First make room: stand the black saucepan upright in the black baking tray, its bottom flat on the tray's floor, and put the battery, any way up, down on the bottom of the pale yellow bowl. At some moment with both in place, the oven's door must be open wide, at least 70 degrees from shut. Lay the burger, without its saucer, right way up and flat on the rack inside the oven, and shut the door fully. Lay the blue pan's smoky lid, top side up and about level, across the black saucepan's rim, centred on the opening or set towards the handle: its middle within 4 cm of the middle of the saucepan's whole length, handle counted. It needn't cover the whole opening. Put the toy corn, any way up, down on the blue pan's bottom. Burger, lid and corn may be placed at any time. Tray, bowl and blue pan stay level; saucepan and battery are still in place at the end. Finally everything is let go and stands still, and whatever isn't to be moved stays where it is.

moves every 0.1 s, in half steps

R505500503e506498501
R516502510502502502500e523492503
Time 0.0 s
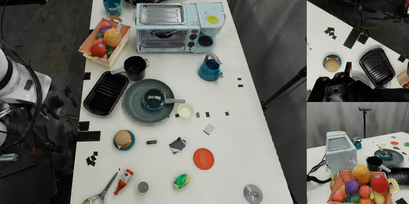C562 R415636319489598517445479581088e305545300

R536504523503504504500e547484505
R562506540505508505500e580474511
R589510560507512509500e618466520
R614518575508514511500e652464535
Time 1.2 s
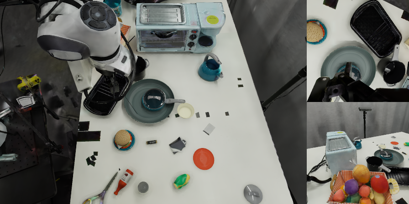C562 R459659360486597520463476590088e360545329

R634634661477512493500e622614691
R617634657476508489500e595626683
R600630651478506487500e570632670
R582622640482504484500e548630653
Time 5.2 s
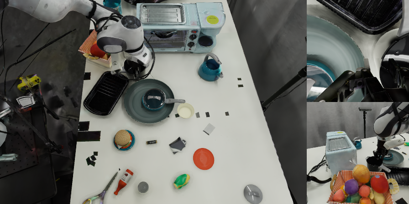C562 R477718402498600503484497599036e380590377

hold
hold
hold
hold
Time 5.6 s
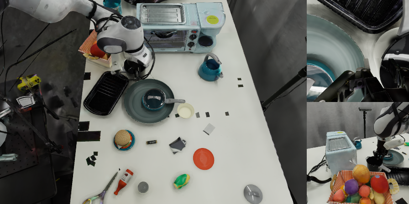C562 R477718403499600504484496599036e380590377

R498498500500500500464
R498498500500500500464
R498498500500500500467
R498498498500500500476
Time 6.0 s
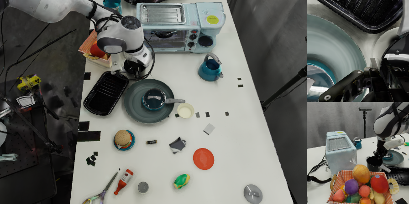C562 R477718403499600504484496599010e380590377

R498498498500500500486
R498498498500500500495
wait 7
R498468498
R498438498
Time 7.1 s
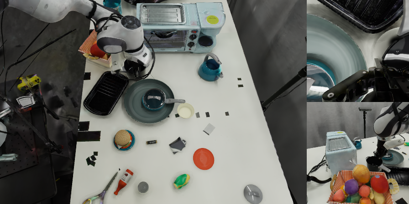C562 R477717403499600504484496599003e379589376

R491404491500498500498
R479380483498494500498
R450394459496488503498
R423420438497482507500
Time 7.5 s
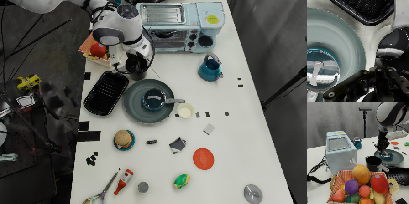C562 R478703401502600505481495598000e375580374

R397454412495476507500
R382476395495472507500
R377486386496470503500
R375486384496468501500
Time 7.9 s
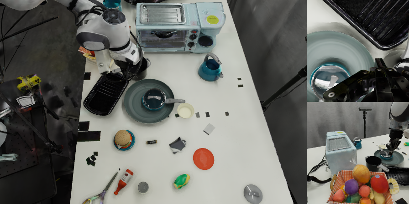C562 R464700388499600504470496595000e369568369

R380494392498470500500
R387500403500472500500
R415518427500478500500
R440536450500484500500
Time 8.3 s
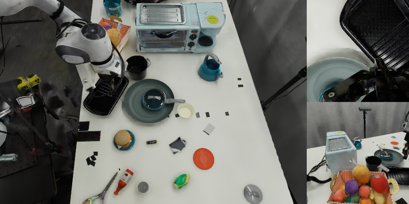C562 R449703374498600502458497591000e365560363

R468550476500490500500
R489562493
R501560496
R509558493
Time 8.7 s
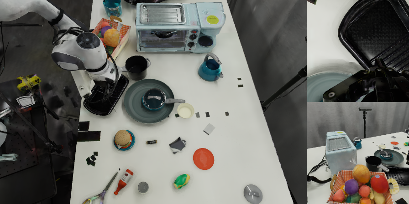C562 R444710372497600503455496589000e366561363

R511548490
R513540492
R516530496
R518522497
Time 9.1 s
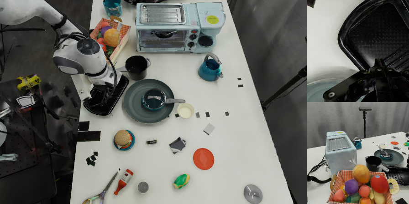C562 R442715371497600502455496589000e368563364

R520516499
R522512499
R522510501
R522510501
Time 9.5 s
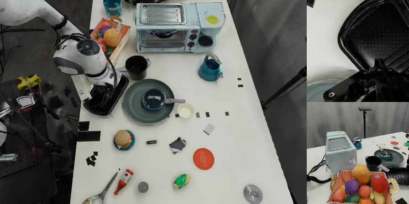C562 R443715371497600503455496589000e368564365

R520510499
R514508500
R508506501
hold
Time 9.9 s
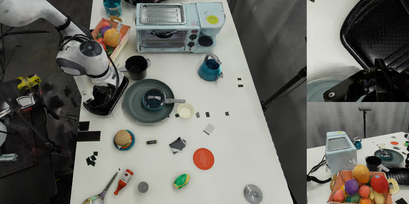C562 R445717371498600502455497589000e370566366

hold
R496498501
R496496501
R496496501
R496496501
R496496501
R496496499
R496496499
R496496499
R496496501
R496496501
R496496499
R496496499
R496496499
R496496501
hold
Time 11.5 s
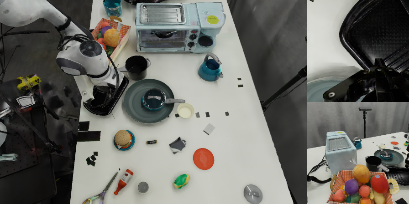C562 R445717371498600503455497589000e370566366

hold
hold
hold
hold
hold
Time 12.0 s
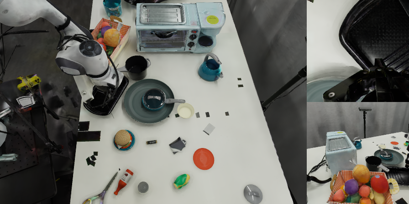C562 R445717371498600503455497589000e369565365

R511470507500500500536
R522438513500500500536
R541404531500500500533
R557380548500504502524
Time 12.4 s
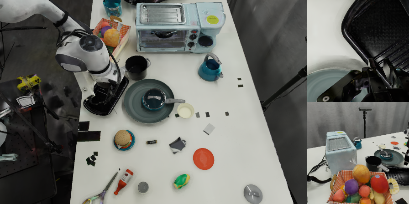C562 R448709373499600503455497589025e367563364

R582396577500508502516
R602422595498512502507
R620460608494514501500
R633488612490516501500
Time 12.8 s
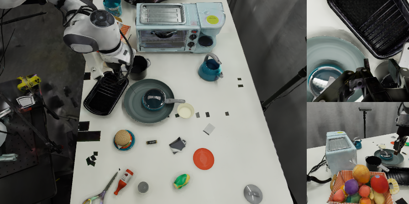C562 R461694388499600509459491591036e366562364

R631514601488514502500
R626530589486514502500
R602538566486512502500
R584536551486510502500
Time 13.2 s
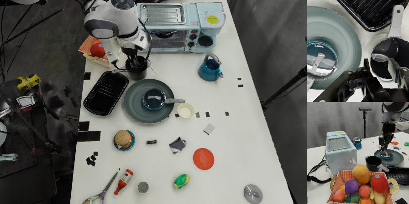C562 R475692401499600508464493593036e372572370

R557532530488506502500
R537528517490504503500
R523524509492504503500
R517522504492504503500
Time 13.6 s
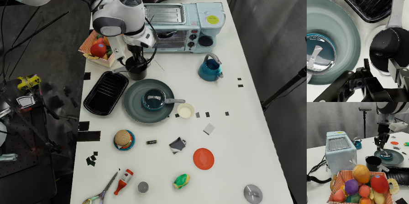C562 R480694404499600506465494594036e376577372

R512520502494502503500
R510520503494502503500
R510518503494502501500
R510514501
